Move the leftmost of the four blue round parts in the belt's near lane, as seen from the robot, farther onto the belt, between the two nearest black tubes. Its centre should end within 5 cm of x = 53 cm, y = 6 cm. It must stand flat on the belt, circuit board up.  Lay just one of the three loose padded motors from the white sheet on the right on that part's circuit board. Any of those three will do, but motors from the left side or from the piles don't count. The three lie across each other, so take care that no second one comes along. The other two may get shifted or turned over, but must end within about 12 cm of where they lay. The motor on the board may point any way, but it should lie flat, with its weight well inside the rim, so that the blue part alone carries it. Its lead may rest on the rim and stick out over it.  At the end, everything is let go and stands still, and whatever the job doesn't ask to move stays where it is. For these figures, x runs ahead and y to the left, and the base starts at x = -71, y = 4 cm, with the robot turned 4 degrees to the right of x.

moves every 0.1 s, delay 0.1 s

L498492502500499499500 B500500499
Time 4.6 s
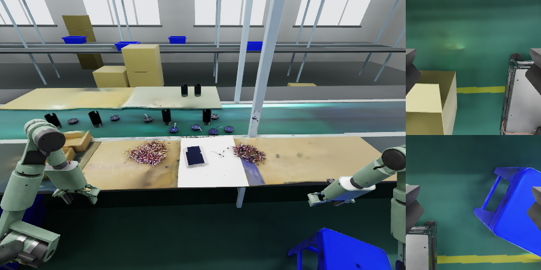C536 R613654349501596528600499501077e632636287 L385654350498600499600502500077e368628308 E500536

L494484504500498498500
L492473509500496498500
L490465511500495499500e487474525
L483463521501495500500e476467526
L475465528501495501500
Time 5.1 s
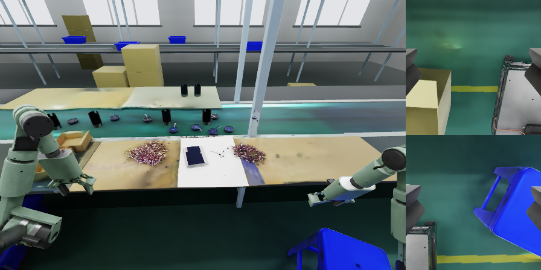C536 R613654349501596528600499501077e632636287 L382642355501600499600500506076e366621315 E500536

L475474528501494500500
L478482526500495500500e472472510
L483489518500497500500e472476504
L486492512500498500500
L492495505
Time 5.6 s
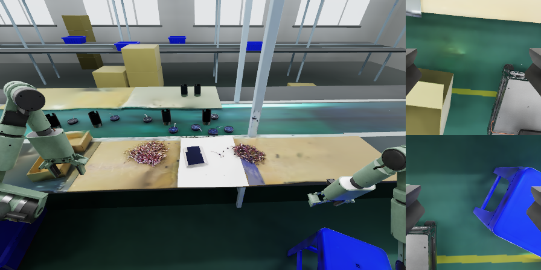C536 R613654349501596528600499501077e632636287 L372633367500600500599500514076e355608322 E500536

L496497501
L497499499
L498499499
L498499499
L498499500
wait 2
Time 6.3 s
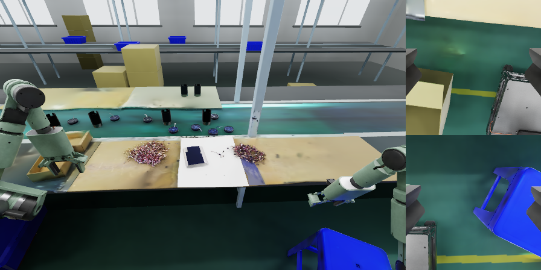C536 R613654349501596528600499501077e632636287 L372632368500600500599500515076e355607323 E500536

hold
B504502495
B509504491
B513506487
B517508484
B518509482
B518509482
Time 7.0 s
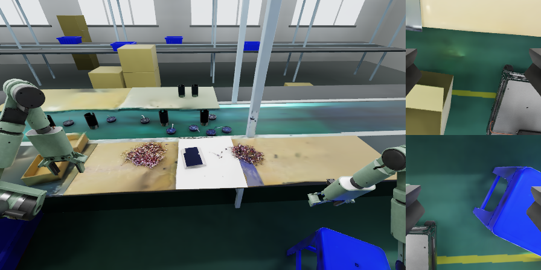C536 R613654349501596528600499501077e632636287 L372632369500600500599500515076e355606324 E500536

B518509482
B518509482
B518509482
B518509482
B518509482
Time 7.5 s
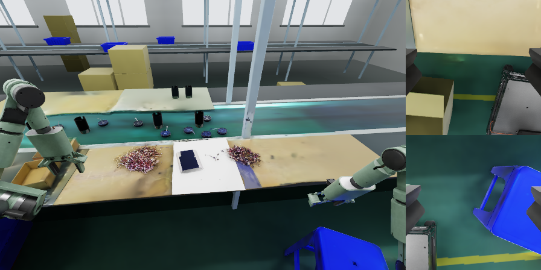C535 R615651348501596528600499501077e633633287 L373629368500600500599500515076e356604323 E500536

B518509482
B518509481
B518509482
B518509482
B518509482
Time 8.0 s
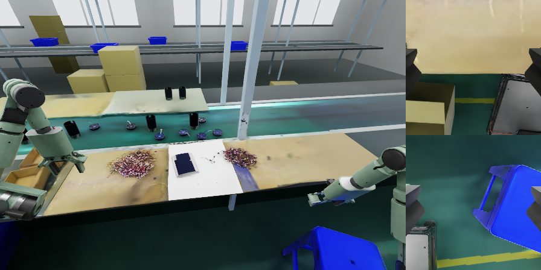C535 R615652349501596528600499502077e635634288 L374630366500600500599500516076e357605321 E500536

B518509482
B518509481
B518509482
B518509481
B518509482
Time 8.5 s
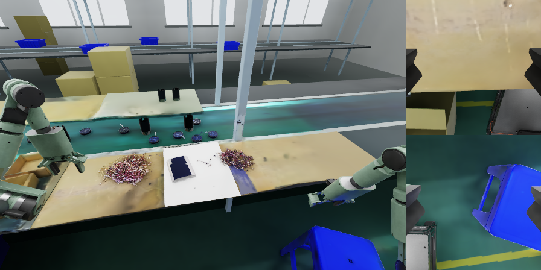C535 R613649347501596528600499502077e632631285 L371627365500600500599500516076e354602320 E500536

B518509482
B518509482
B518509482
B518509481
B518509481
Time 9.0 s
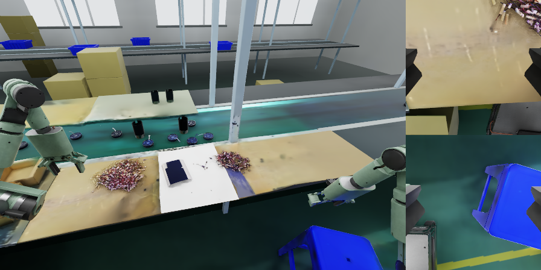C535 R613653353501596528600499502077e632635291 L371631370500600500599500516076e354605325 E500536

B518509481
B518509482
B518509482
B518509482
B518509482
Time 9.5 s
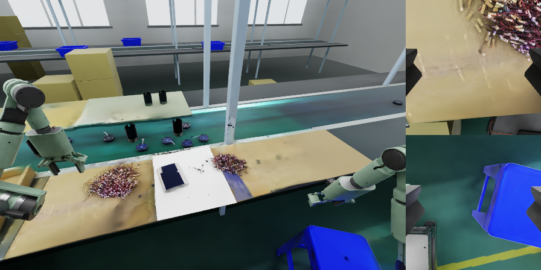C536 R615654349501596528600499501077e634636288 L373632368500600500599500515076e356606323 E500536

B518509482
B518509482
B518509482
B518509482
B518509482
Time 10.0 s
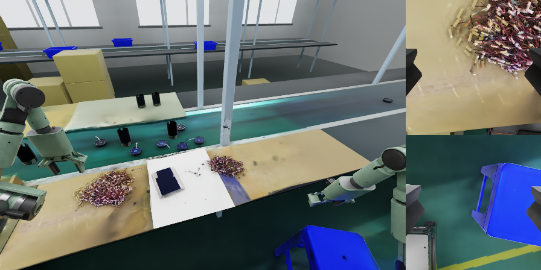C536 R614653348501596528600499502077e633635287 L373632367500600500599500515076e356606322 E500536

B518509481
B518509481
B518509481
B518509482
B518509482
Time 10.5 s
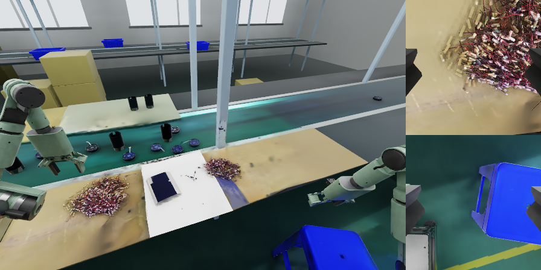C535 R615650351501596528600499502077e634632289 L374628368500600500599500516076e357603323 E500536

B518509482
B518509482
B518509482
B518509482
B518509482
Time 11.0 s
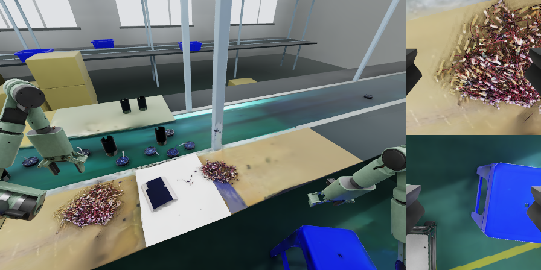C536 R614653353501596528600499503077e634635291 L373631369500600500599500516076e356606324 E500536

B518509482
B517510481
B517510481
B517510481
B518509482
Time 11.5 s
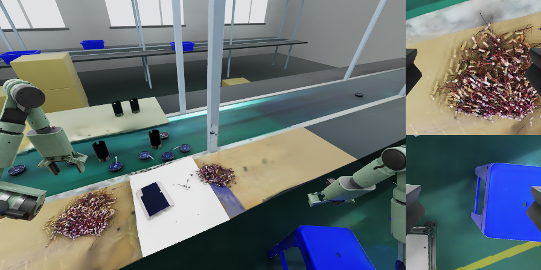C536 R617654346502596528600499499077e634636284 L376632370500600500599500513076e358606325 E500536

B518509482
B518509482
B518509482
B518509482
B518509482
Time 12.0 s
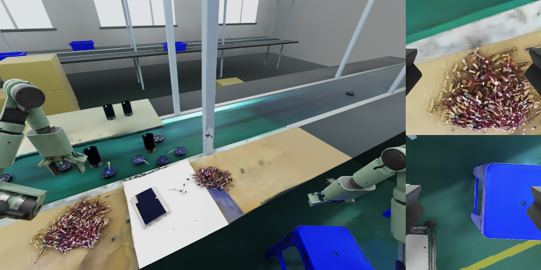C536 R615653350501596528600499503077e634635289 L373631365500600500599500517076e357606320 E500536

B518509482
B517509482
B517509482
B517509482
B518509482
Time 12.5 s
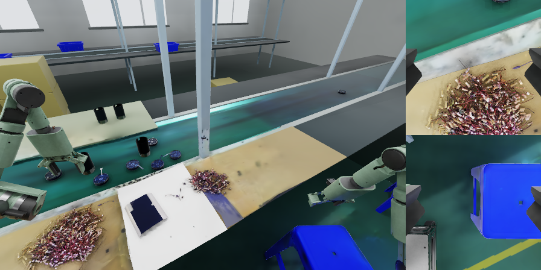C535 R616653354501596528600499502077e635635293 L374632373500600500599500515076e357606328 E500536

B518509482
B518509482
B518509481
B518509481
B518509481
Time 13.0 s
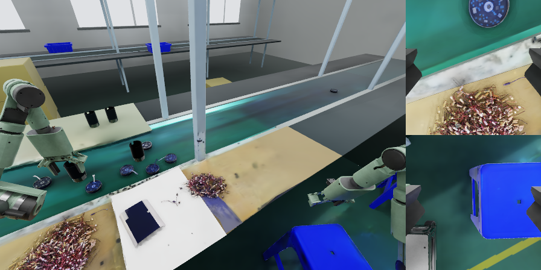C536 R617648351501596528600499501077e636630289 L376626370500600500599500515076e359601325 E500536

B518508482
B518508482
B518508482
B514506487
B510504491
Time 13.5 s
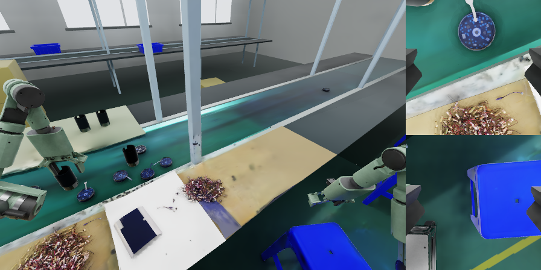C536 R615652347501596528600499502077e633634285 L373630365500600500599500515076e356604320 E500536

B506502495
hold
hold
hold
hold
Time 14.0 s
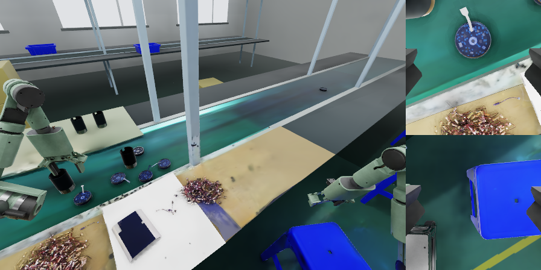C534 R616651354500596528600499504077e637633293 L374629366500600500598500518076e358604320 E500536

L500509498
L500519497
L500531495
L501539494e485517474
L501541493e485516472
L499540493
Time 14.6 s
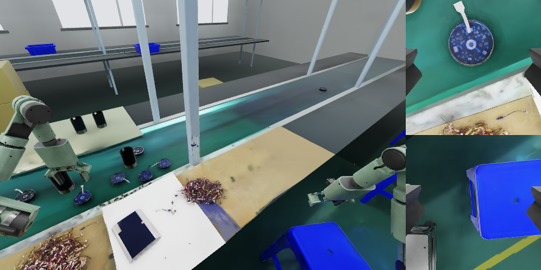C534 R616651354500596528600499504077e637633293 L375642364500600500598500518076e355610313 E500536

L500530495
L500520496
L500509498
L500503499
hold
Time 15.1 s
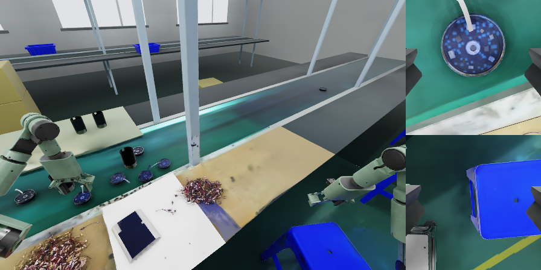C534 R616651354500596528600499504077e637633293 L375653362500600500598500518076e353615305 E500536

hold
L500509500
L500517499
L500520498501500500500
L500520499
L500518499
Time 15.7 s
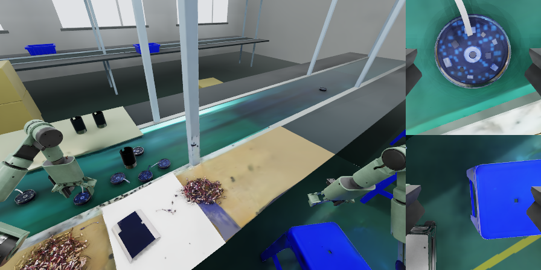C534 R616651354500596528600499504077e637633293 L375660362500600501598500518076e353617302 E500536

L500515500
L500509500500500500495
L500503500500500500495
L500500500500500500495
L500500500500500500492
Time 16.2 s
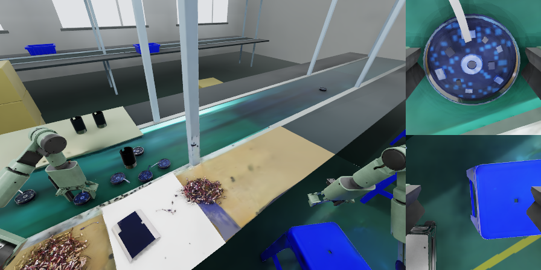C534 R616651354500596528600499504077e637633293 L375664363500600501598500518072e353619299 E500536

L500500500500500500492
L500500500500500500492
L500500500500500500492
L500500500500500500492
L500500500500500500495
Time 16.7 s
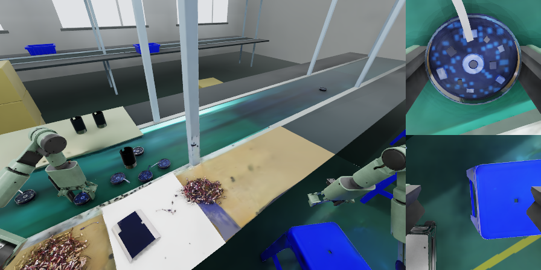C534 R616651354500596528600499504077e637633293 L375664362500600501598500518063e353619299 E500536

L500500500500500500495
L500500499500500500506
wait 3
L502490504
L503480509
L510480527
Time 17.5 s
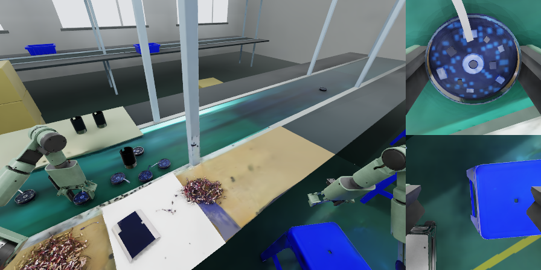C534 R616651354500596528600499504077e637633293 L375662363500600501598500518062e354617302 E500536

L516484542
L511488553
L504493558
L492497558
L484499557
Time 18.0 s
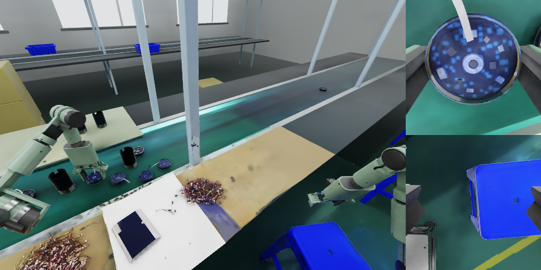C534 R616651354500596528600499504077e637633293 L378657387500600500599500517062e361606319 E500536

L485503547
L488506538
L494511520
L499513507
L501513501
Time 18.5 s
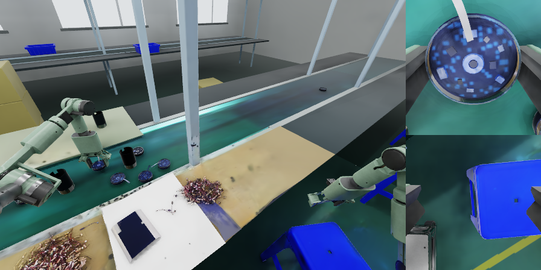C534 R616651354500596528600499504077e637633293 L371660406500600502598500518062e366594330 E500536

L500512499
L500506499500500500514
L500502500500500500513
L500500501500500500511
hold
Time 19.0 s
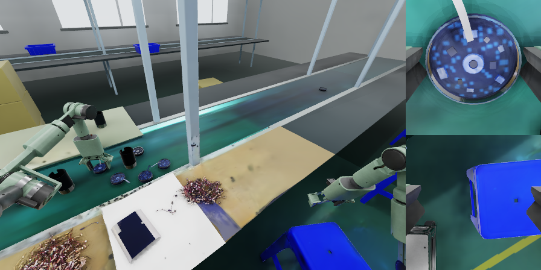C534 R616651354500596528600499504077e637633293 L372664405500600501598500518072e366596330 E500536

hold
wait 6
L500490500
L500480500
L504468495500505500500
L506458491500509500500
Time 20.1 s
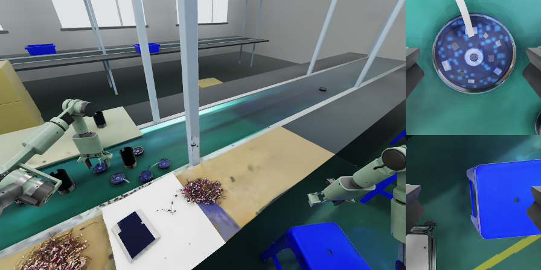C534 R616651354500596528600499504077e637633293 L372659405499600500599500516074e366595330 E500536

L518470474500514500495
L529485459500517500495
L536498452499518500495
L540502453499519500492
L546504459499519500492
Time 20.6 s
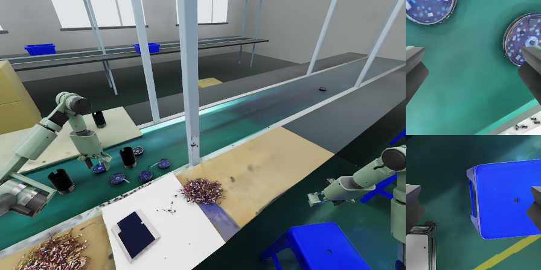C534 R616651354500596528600499504077e637633293 L383648391499600501600501491069e363600326 E500536

L550504465500518500492
L554503470500518500492
L555504472499519500493
L556504473500519500492
L557503473500518500494
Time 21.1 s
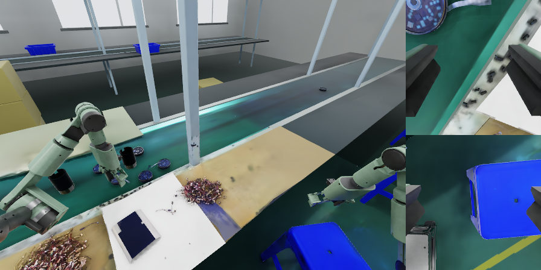C534 R616651354500596528600499504077e637633293 L410649373500600500591500459053e373609323 E500536

L557503473500518500492
L556503473500519500492
L555503473500519500492
L555503473500518500495e541506498
L548502477500515500493e537504498
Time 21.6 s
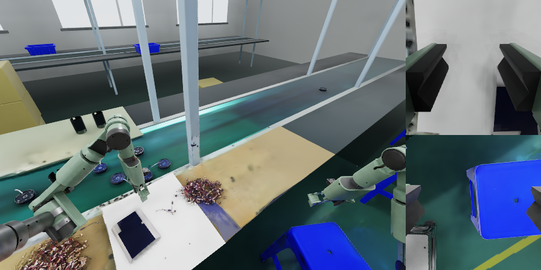C534 R616651354500596528600499504077e637633293 L443651358500600500570500428039e392613324 E500536

L541502481500513500500
L529501487500509500500
L520500490500506500500
L509500495500503500500
L502500499
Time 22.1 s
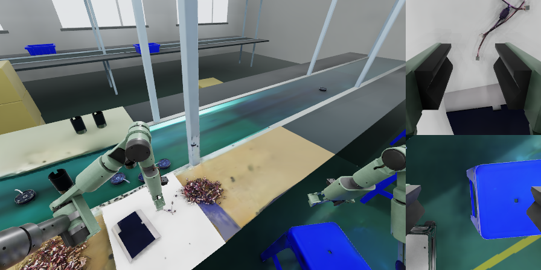C534 R616651354500596528600499504077e637633293 L459651351500600501556500417034e405614323 E500536

hold
hold
L496505497500500500495
L492509494499501500495
L489512492499502500492
L488513492500501500492
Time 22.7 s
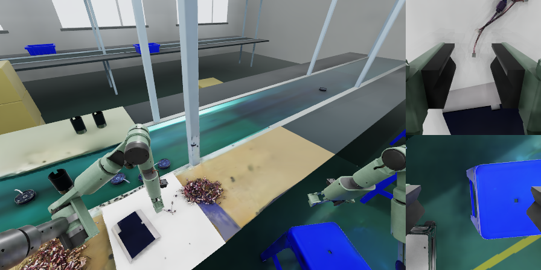C534 R616651354500596528600499504077e637633293 L457654349500600500554500416029e403615322 E500536

L492512495500500500492
L497511498500500500492
L499506499500500500494
L499502500500500500495
L500500500
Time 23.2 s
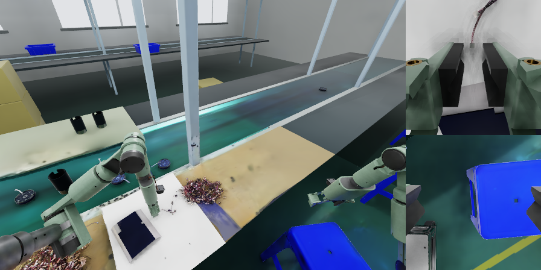C534 R616651354500596528600499504077e637633293 L455658347500600500554500416015e399619319 E500536

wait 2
L499501500
hold
L500502500
hold
L500501500
L499502500
